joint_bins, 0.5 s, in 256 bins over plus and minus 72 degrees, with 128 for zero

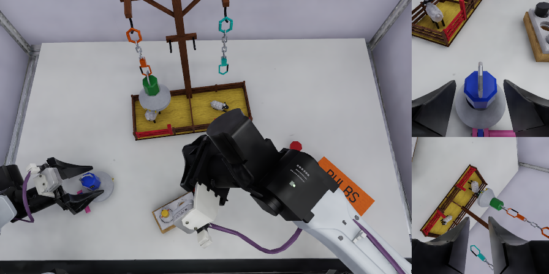R joints 45 87 96 -59 -22 -103, 262 3 308, 16 69 -70, 33 63 70, 28. L joints 28 92 35 -22 82 78, 274 274 86, 49 -86 -15, -87 -49 2, 70. Camera 68 -35 899, 37 2 -93, 0 -100 -2

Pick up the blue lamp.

128 128 128 128 128 128 82 128 127 128 129 128 126 207
